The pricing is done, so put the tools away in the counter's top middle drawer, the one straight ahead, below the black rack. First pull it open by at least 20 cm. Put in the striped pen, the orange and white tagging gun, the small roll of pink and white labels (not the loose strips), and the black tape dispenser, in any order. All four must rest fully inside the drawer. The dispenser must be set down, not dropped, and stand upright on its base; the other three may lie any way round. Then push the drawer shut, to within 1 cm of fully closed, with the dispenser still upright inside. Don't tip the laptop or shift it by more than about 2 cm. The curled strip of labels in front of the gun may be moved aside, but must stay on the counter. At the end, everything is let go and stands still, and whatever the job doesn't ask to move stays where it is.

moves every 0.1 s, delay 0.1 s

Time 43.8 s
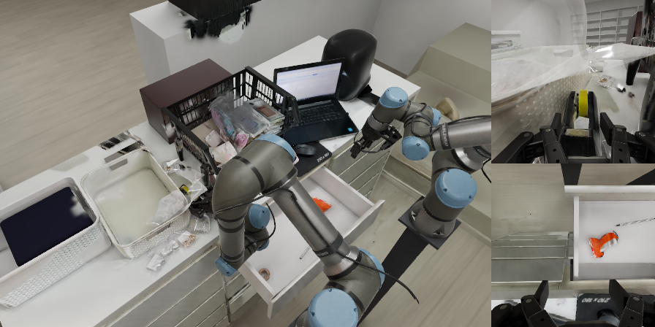C549 R614751482491599510424500435084 L447764438416527547550505586058

L498498501
L499498500
L499498500
L499498500
L499498500
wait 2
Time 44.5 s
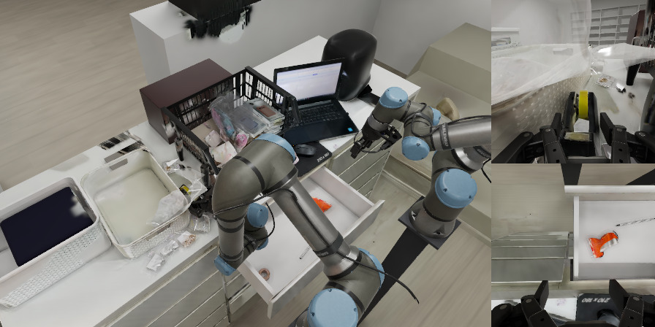C549 R614751482491599510424500435084 L446764439417528548551504586058

hold
hold
L500499500500500501460
L500499500500500501460
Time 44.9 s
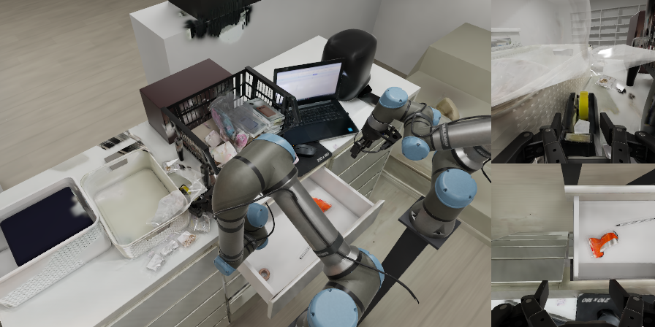C549 R614751482491599510424500435084 L446763439417528548551504586057

L500495500500500501460
L501493501501500501460
L502490502501500502460
L502489503502500503460
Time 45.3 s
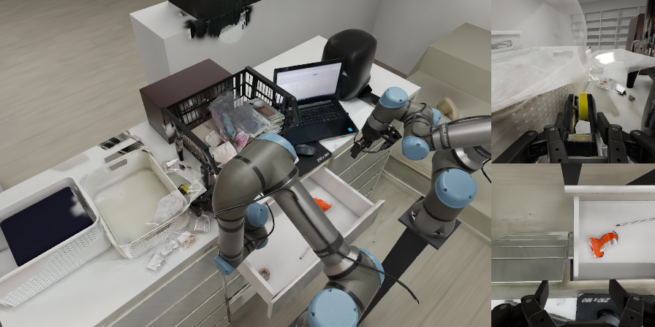C549 R614751482491599510424500435084 L446762439416527548550504586050

L501492502
L501495501
L501498500
L501498500
